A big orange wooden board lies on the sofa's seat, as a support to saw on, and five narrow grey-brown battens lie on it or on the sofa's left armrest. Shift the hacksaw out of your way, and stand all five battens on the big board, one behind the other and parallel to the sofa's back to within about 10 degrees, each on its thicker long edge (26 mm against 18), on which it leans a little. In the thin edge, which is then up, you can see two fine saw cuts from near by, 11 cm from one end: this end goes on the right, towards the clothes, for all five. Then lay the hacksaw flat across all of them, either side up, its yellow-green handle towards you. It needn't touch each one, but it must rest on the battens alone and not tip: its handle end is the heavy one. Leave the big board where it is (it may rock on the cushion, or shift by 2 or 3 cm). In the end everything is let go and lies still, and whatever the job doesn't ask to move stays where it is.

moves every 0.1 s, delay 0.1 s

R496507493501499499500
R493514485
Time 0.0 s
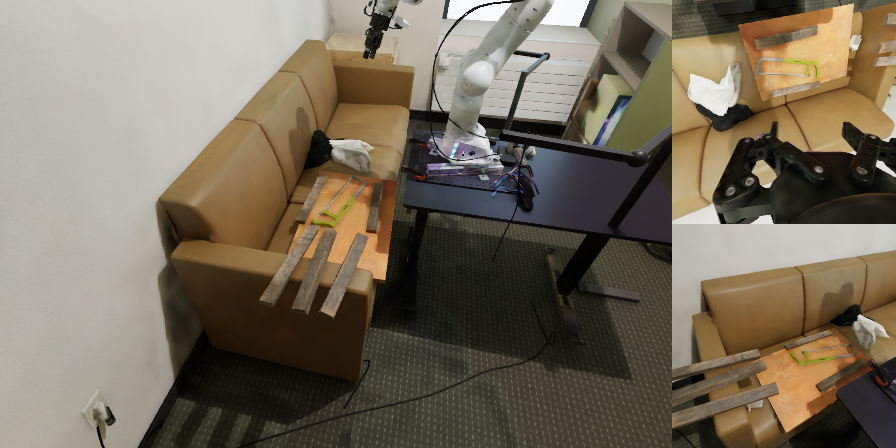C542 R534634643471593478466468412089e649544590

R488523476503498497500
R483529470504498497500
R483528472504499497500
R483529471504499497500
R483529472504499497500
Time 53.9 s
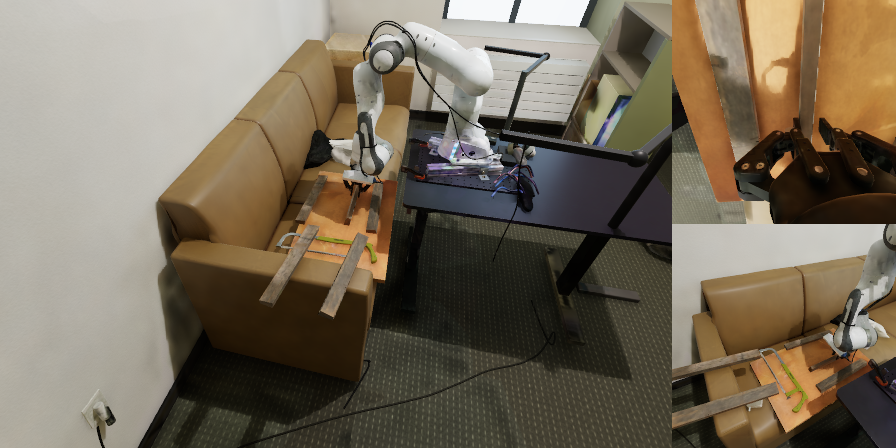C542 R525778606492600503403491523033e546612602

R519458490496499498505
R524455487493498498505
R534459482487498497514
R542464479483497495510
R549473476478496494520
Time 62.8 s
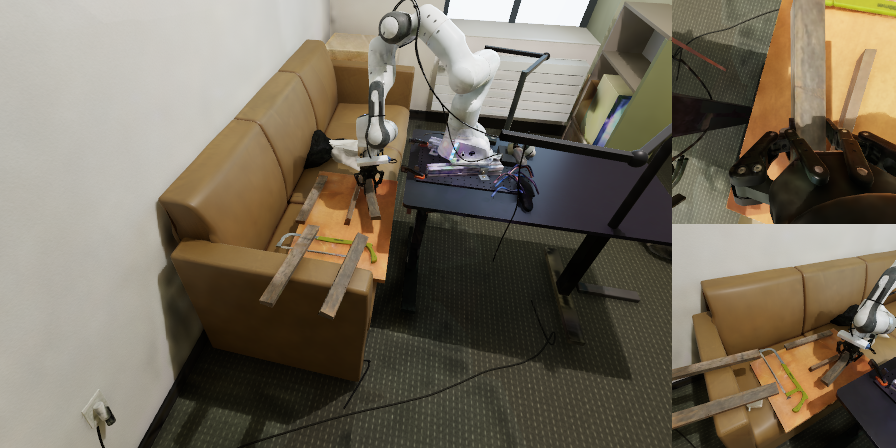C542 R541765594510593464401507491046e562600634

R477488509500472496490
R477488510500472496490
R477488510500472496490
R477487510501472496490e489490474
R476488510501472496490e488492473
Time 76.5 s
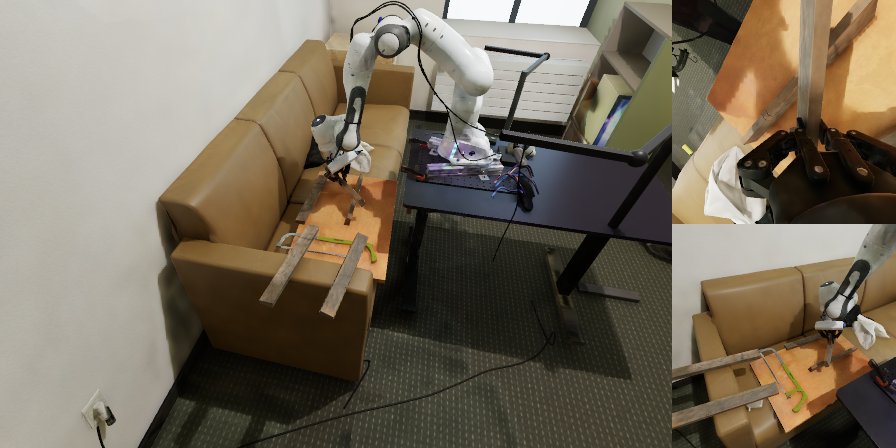C542 R511761608528596505414527456024e549597602

R486494497496524518490e506489509
R485494498497524518490
R486494500499524518490
R486494503499524518490
R486494506501524518490
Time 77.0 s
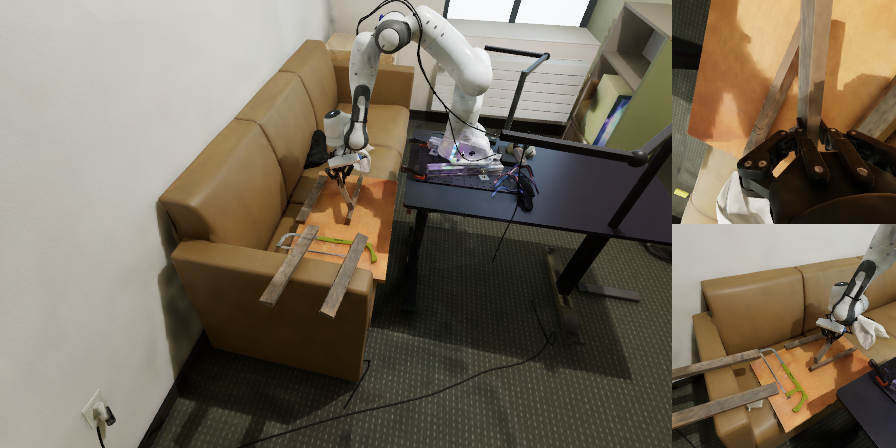C542 R508761607508600496402507481024e551595605

R486493507502524518490
R485495508503524517490
R485497508504524517490
R485506507505520515490
R485515507505517513490
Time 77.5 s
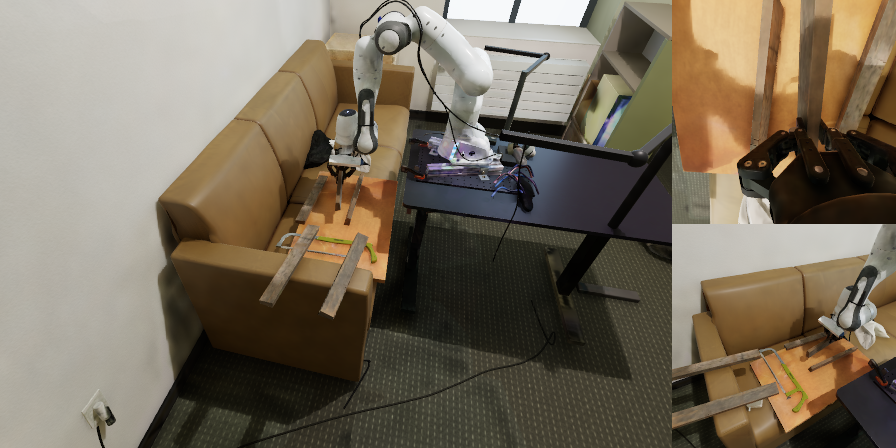C542 R506760608490600498401490507023e550595604

R487527507504512509490
R487533507503509507490
R485532509503506506490
R482530510502504506490
R481526510502503506490
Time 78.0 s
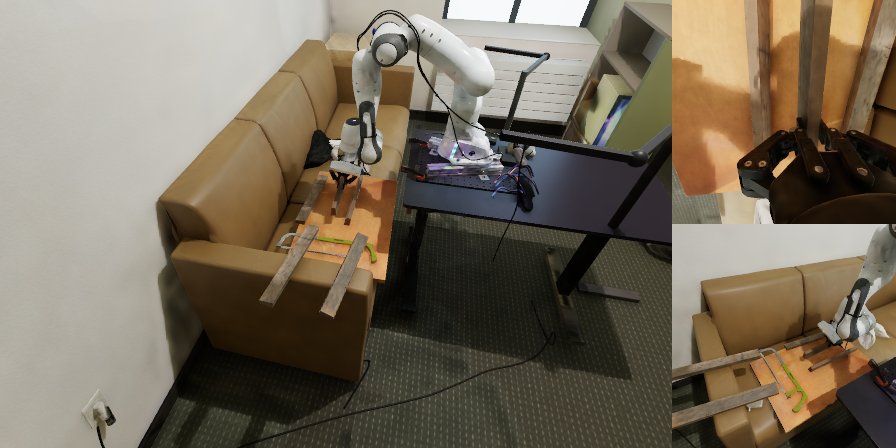C542 R507768607484599503403483519023e547603599

R481523508502503506490
R482520508502503505490
R483515508502503505490
R483513507502502505490
R484513507502502505490
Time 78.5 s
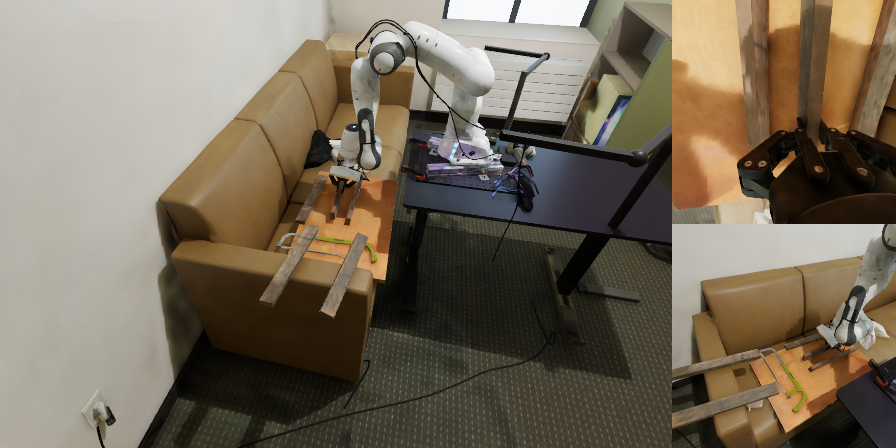C542 R507774608483598503404483520023e546610599

R484513507502502505490
R485513507502502505490
R485512507502502505490
R486510507502502505490
R486508507502502505490
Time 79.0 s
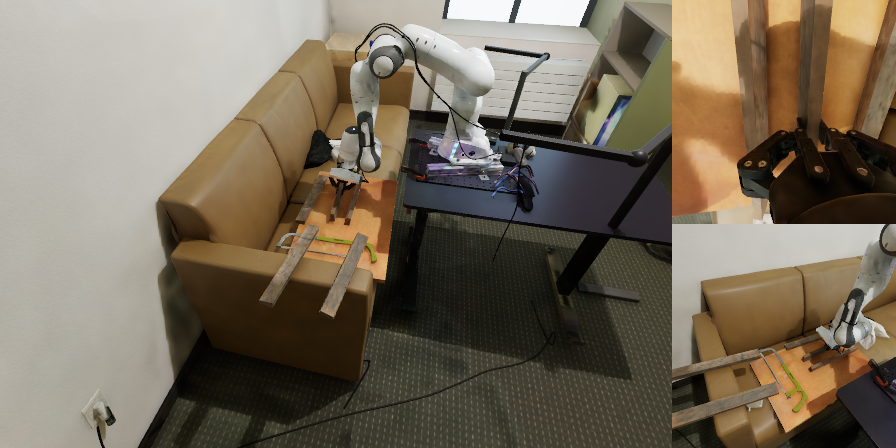C542 R506777608483598503404482520023e545612599

R486506507502502504490
R486505507502502504490
R486504507502502504490
R486504507502502504490
R488504505502502504490
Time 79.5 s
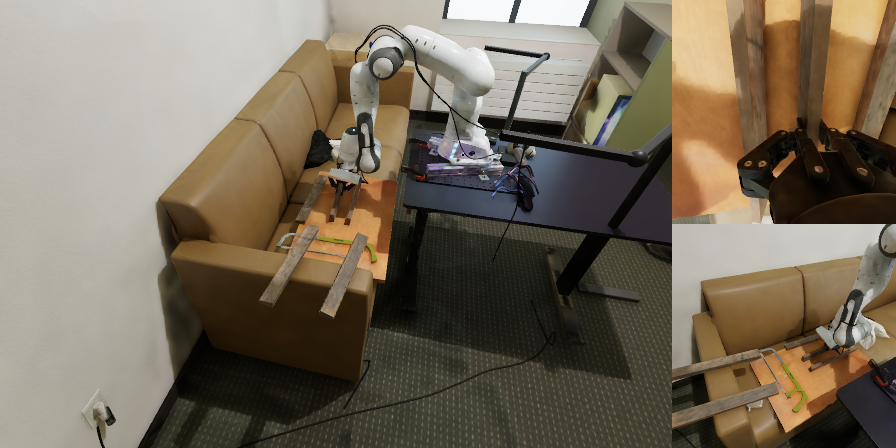C542 R505777608482598504404481521023e545614599

R492504503501501503490
R496503501
hold
hold
hold
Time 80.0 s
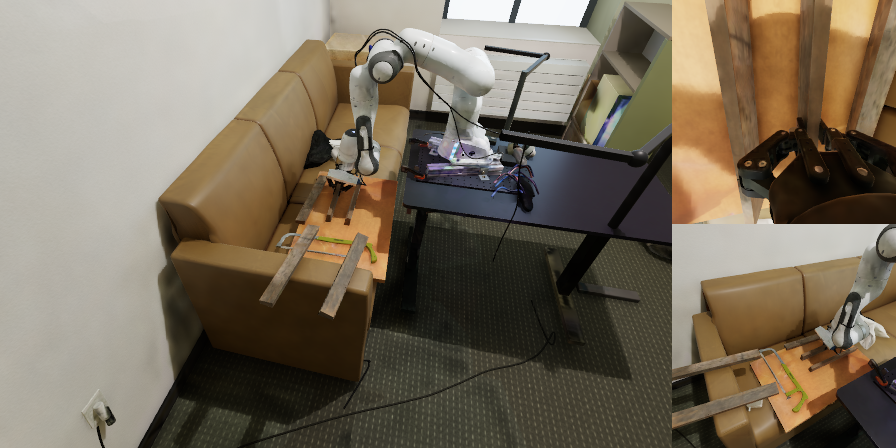C542 R503779609479598505405478521023e545616598

hold
R502499500500500500514
R503498500500500500510
R504497500500500500510
R506495499
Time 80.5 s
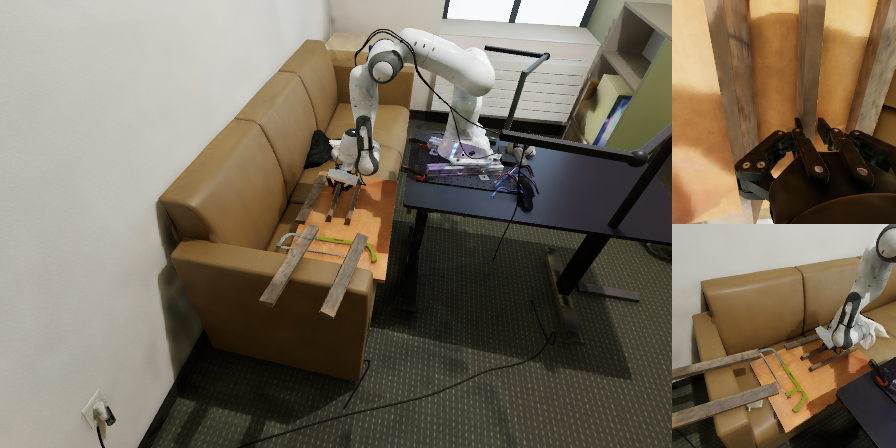C542 R502778609478597505405477521031e545616598

R510488498
R513481497
R514472497
R515465496
R508460495499501495506
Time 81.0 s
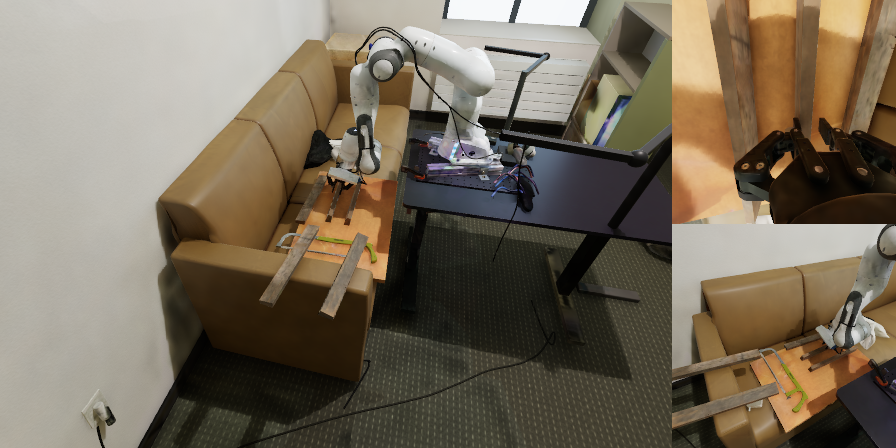C542 R502775609476597506405476521033e545613598

R501458494498501493506
R488464493497502489515
R478471492497502486510
R477478492497502487508
R471487492497503487513
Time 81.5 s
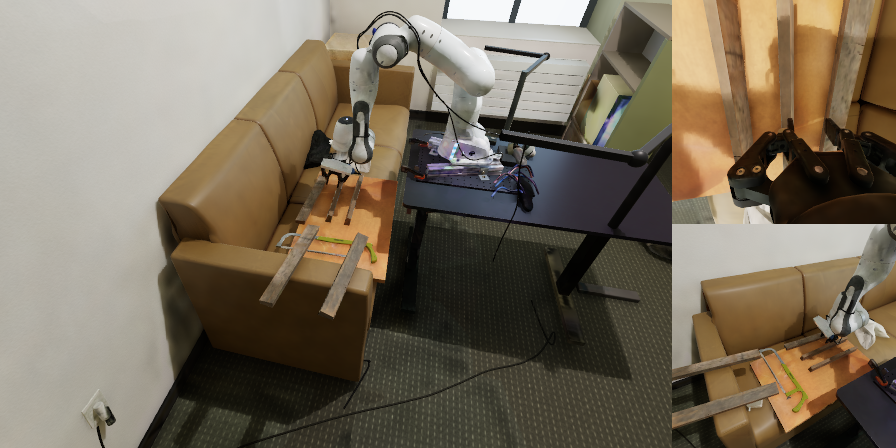C542 R498765609482598505405481523050e547603597

R468494493497503486513
R465499495497503485511
R462507496497503486509
R464515498497503488508
R474520499498502490506
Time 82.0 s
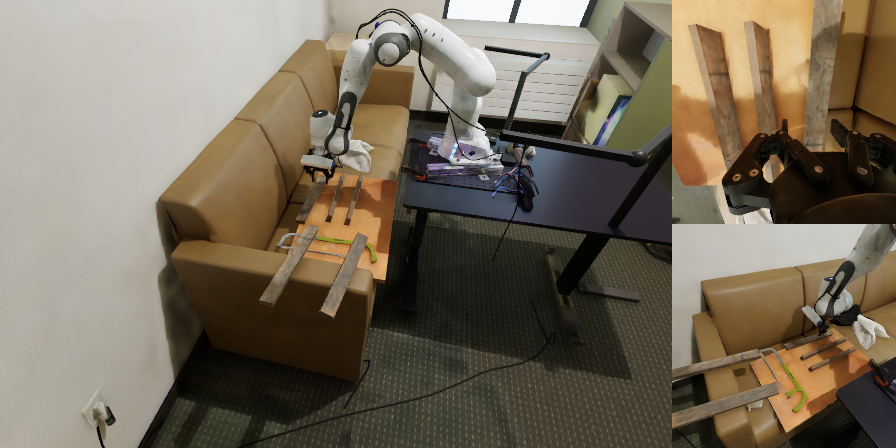C542 R483759606496600501404496527064e547600595

R484529500499502492500e492539496
R492532500499501494500
R496531500499501495500
R499527500499500495500
R500519501500500496500
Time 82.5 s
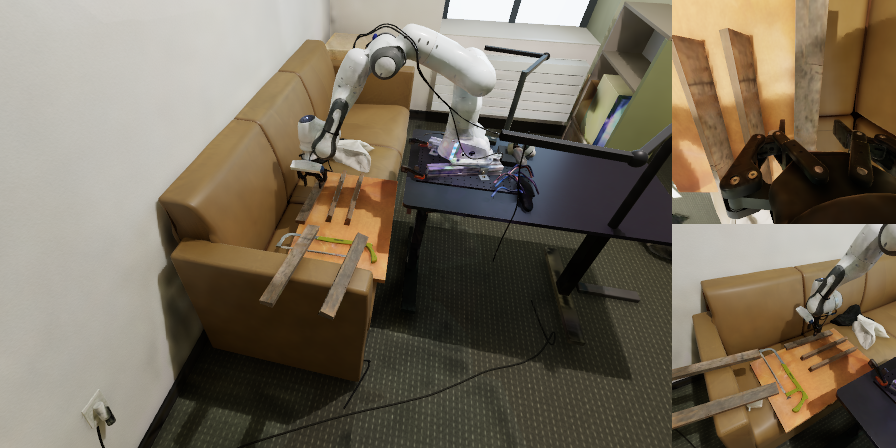C542 R475766606502600499404502529070e545611595

R501514502500500496500
R503512502500500496500
R505512501500500496500
R506513501500500496500
R506514501500500496500
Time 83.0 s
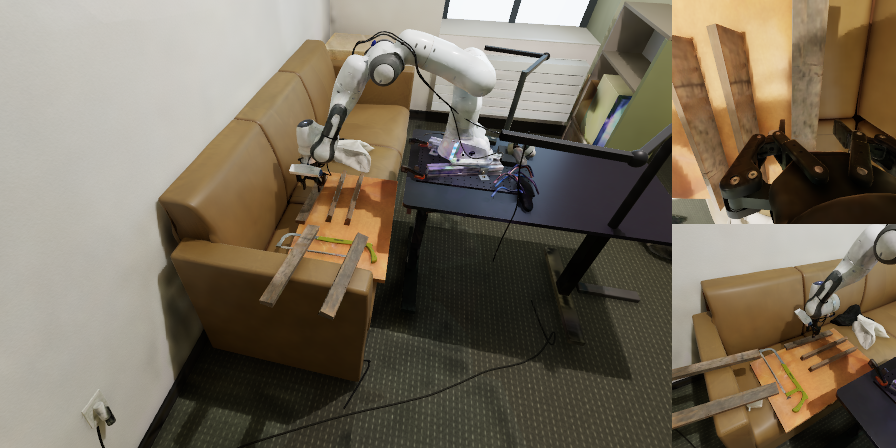C542 R473771606502600499404503529070e544617595

R506512502500500496500
R506509502500500496500
R506506502500500496500
R506504501499500496500
R506503501499500496500
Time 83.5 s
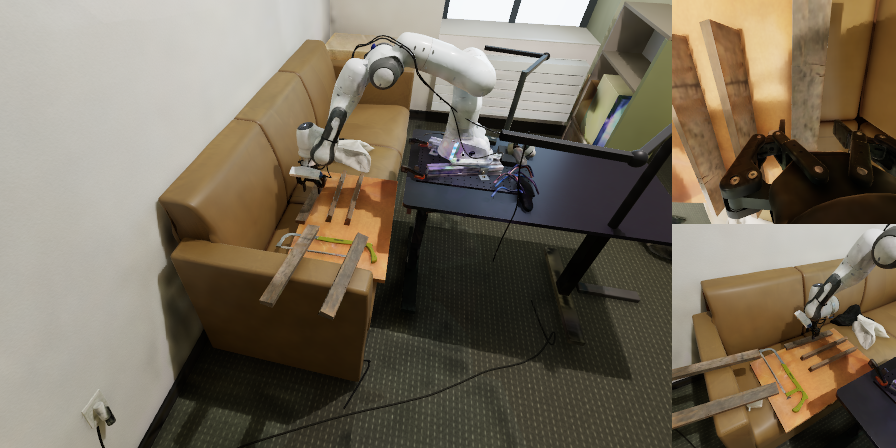C542 R473774606503600499404503529070e544619594

R505502501
R503502501
R502501501
hold
hold
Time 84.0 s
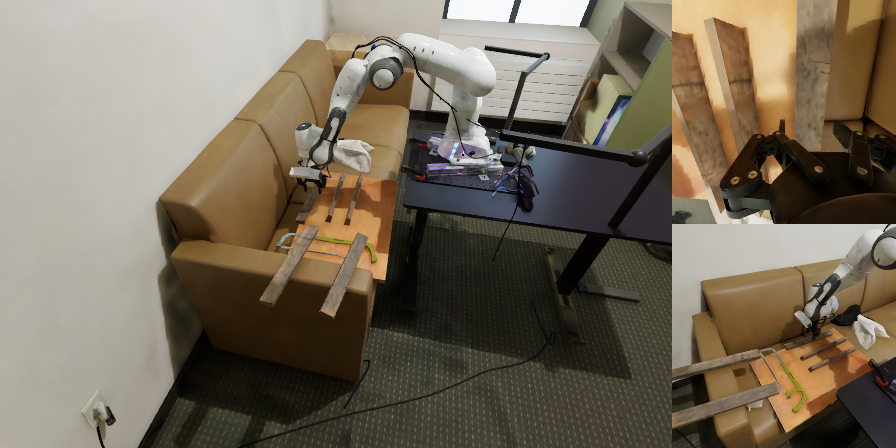C542 R475775606506600499404506529070e544620595

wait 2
R498507500500500501500
R497513500
R496516500
R496517499
R497516499
R497514499
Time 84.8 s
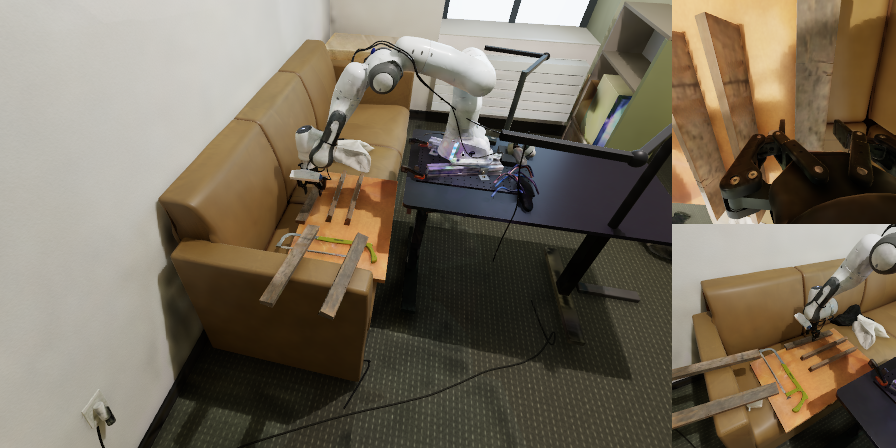C542 R475778606506600499404506529070e544624595

R497511499
R497510498
R497510498
R497508498
R497506498
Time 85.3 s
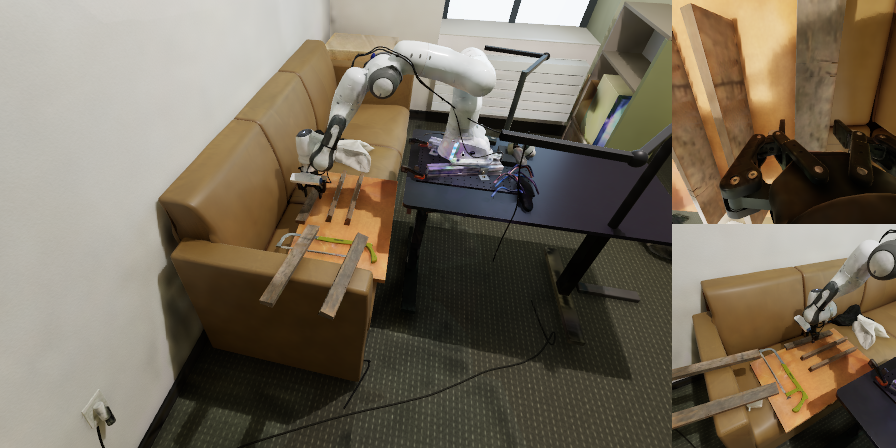C542 R475782606506600499404506529070e544628595

R498505498
R498503498
R498502498
R498501498
R499500498
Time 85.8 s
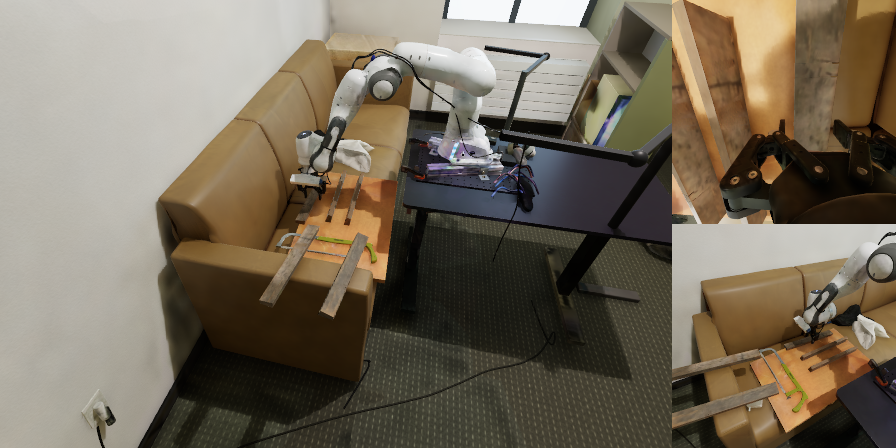C542 R474784606506600499404506529070e545630595

R499500498500501501465
R499500498500501501465
R500500498500501501468
R500500498500501501478
R500500498500501501486
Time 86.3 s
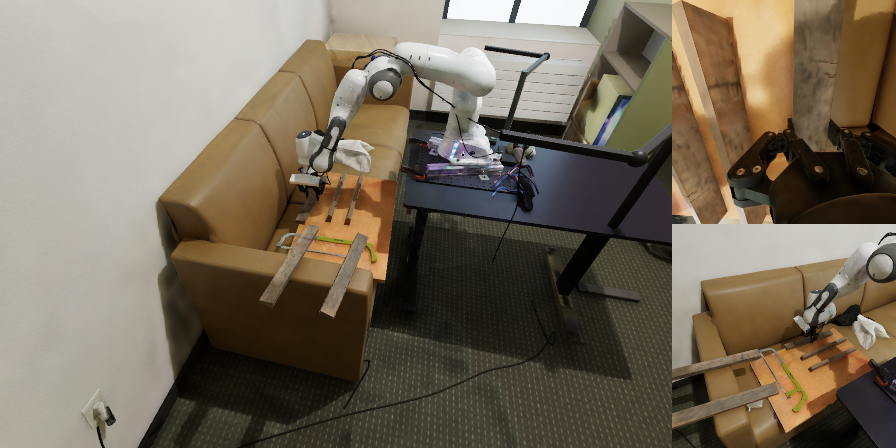C542 R474784606505600499404505529049e545630595

R500500498500501501486
R500500498500501501486
hold
hold
hold
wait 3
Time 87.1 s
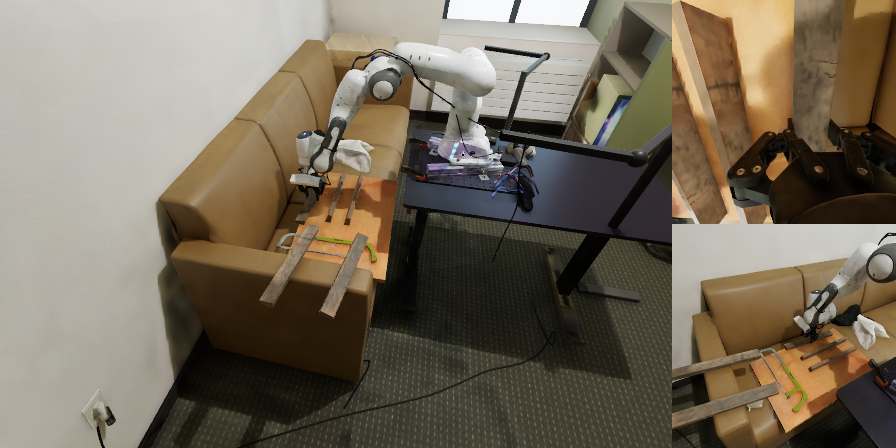C542 R474784606504600499404505529049e545630594

hold
hold
R501494499
R501488499
R501478499
R501469499
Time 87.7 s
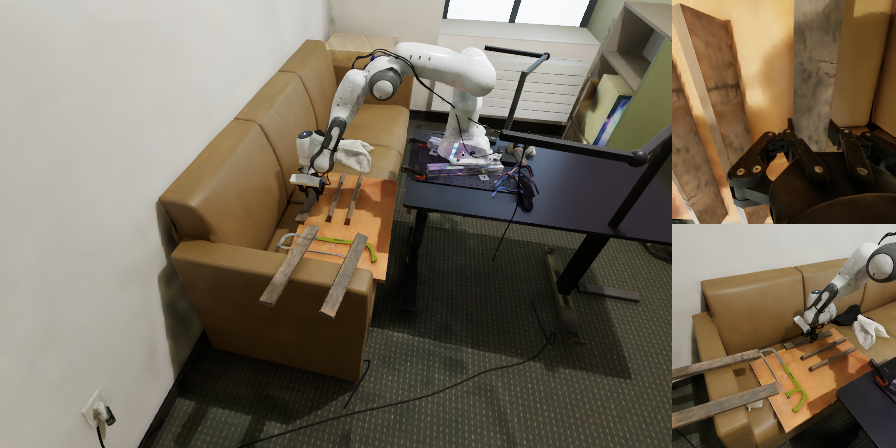C542 R474784605504600499405504530049e545629594

R502457501500498499490
R503447503500496499490
R508447504501491498490
R514449504501487498490
R521461503501480498490
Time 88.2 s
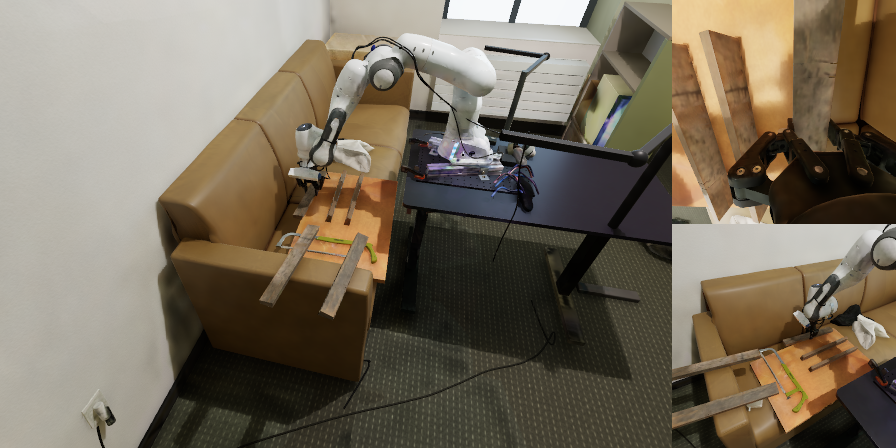C542 R473773604503600498404503529049e544619594

R526471503501474498490
R528479503501471498490
R528484503501469498490
R526485503501469498490
R525484504501469498490
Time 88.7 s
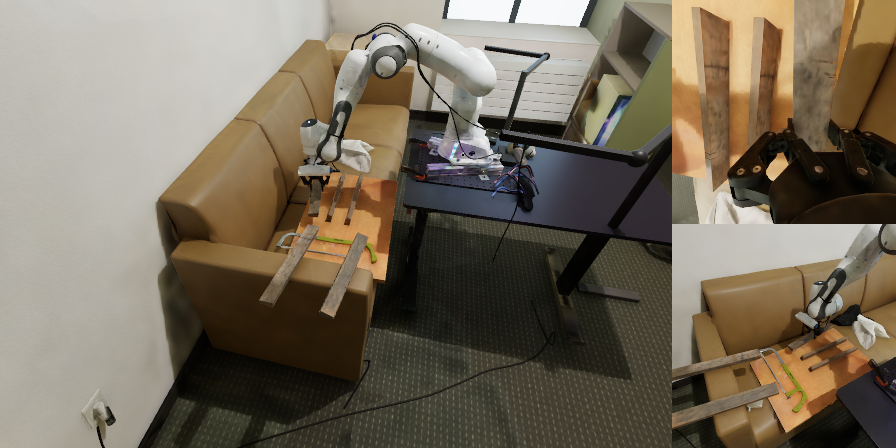C542 R480768602505600500400505506049e545610593

R523483504501469498490
R523482504500469498490
R523482504500469499490
R522482505500469499490e506475502
R523483505501468499490e506476501
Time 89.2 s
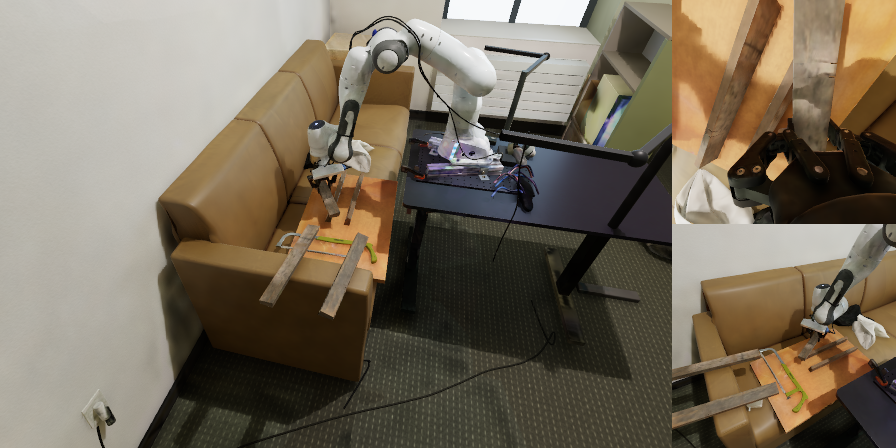C542 R489767599506600503405506469049e546605593

R523483505501468499490
R522483505502468499490
R522483505502468499490
R521483506503469499490
R521483507503469499490
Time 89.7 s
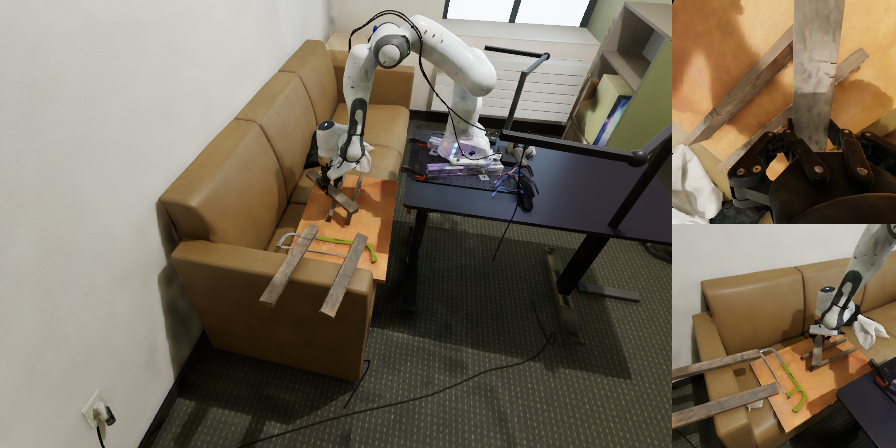C542 R498766596505600504421506439049e547601593

R521483509504468499490
R521483509504468499490
R520483509504468500490
R520484509504468500490
R519486509504469500490
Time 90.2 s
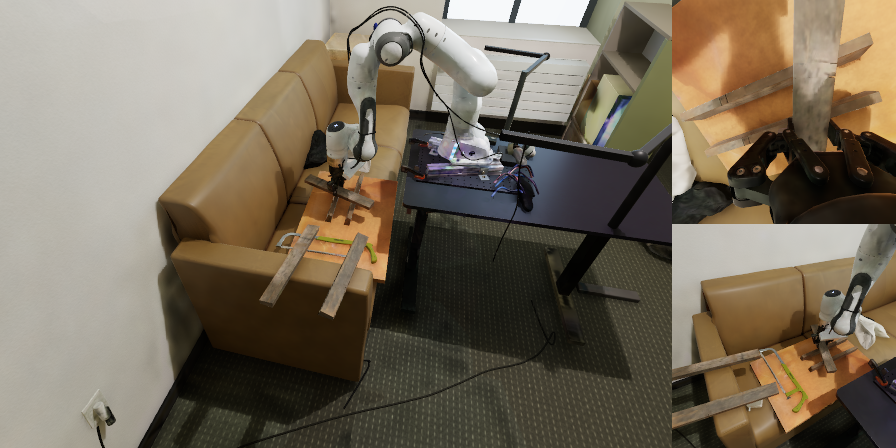C542 R506764594503600506446506416049e548598590

R517489509504471500490
R513497510503475500490
R509504511503479500490
R503504512503485500490
R499509513503489500490
